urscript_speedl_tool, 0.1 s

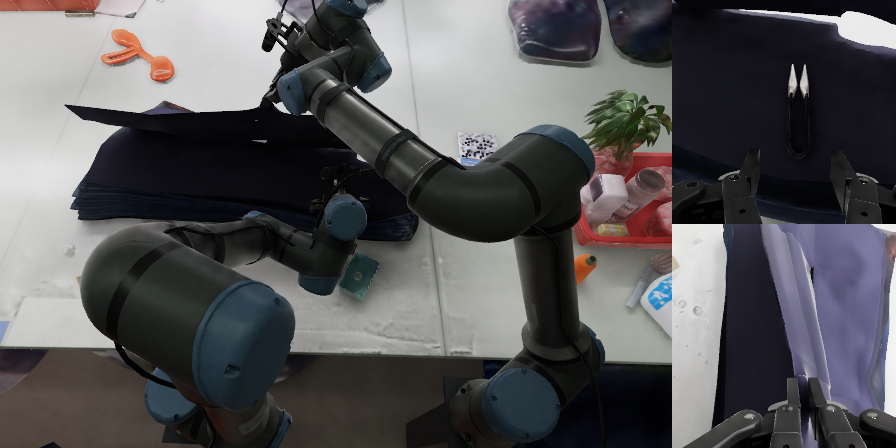R -155 696 754, -61 79 -1, 12 10 99, 9. L 17 867 577, -3 77 64, 100 0 5, 50. Camera 1009, 1 86 51, 100 -1 0

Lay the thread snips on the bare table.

speedl(in_tool([0.000, 0.000, 0.000, 0.00, 0.00, 0.00]), a=5) # right
rq_move(255) # right
speedl(in_tool([0.041, 0.007, 0.072, 0.03, 0.04, -0.04]), a=5) # left
rq_move(109) # left
